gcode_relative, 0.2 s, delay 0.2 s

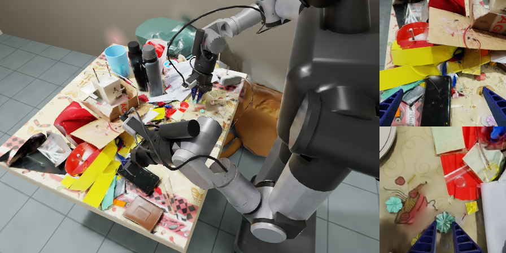R 388 -197 16, 12 34 -93, 94 -34 0, 21. L 439 219 179, 80 -12 -59, -15 -99 0, 103. Camera 144 491 746, 23 -57 -79, -93 -36 -1

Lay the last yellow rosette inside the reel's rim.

T1 G91 G1 X-6.1 Y-2.5 Z11.3 A-2.7 B1.6 C-1.6 S29.9
T2 G91 G1 X0.0 Y0.0 Z0.0 A0.0 B0.0 C0.0 S102.8
